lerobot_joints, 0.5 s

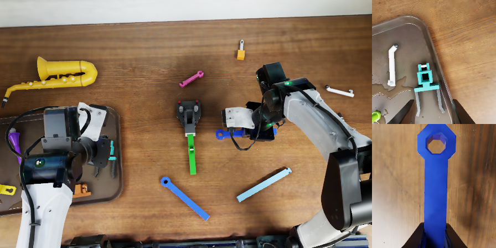R joints 10 101 68 -54 -16 -77, 307 -144 80, -1 29 -96, 100 0 -1, 16. L joints 2 62 51 -50 7 14, 265 237 173, 47 -10 -87, -23 -97 -1, 31. Camera 27 35 890, 36 -1 -93, -4 -100 0
{"right_j1.pos": 10.2, "right_j2.pos": 101.2, "right_j3.pos": 67.9, "right_j4.pos": -54.4, "right_j5.pos": -16.3, "right_j6.pos": -77.1, "right_grip.pos": 18, "left_j1.pos": 2.0, "left_j2.pos": 61.8, "left_j3.pos": 50.7, "left_j4.pos": -49.9, "left_j5.pos": 7.2, "left_j6.pos": 14.3, "left_grip.pos": 34}

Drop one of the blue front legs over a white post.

{"right_j1.pos": 17.6, "right_j2.pos": 94.9, "right_j3.pos": 72.0, "right_j4.pos": -53.6, "right_j5.pos": -12.0, "right_j6.pos": -42.4, "right_grip.pos": 0, "left_j1.pos": 2.0, "left_j2.pos": 61.8, "left_j3.pos": 50.7, "left_j4.pos": -49.9, "left_j5.pos": 7.2, "left_j6.pos": 14.3, "left_grip.pos": 34}
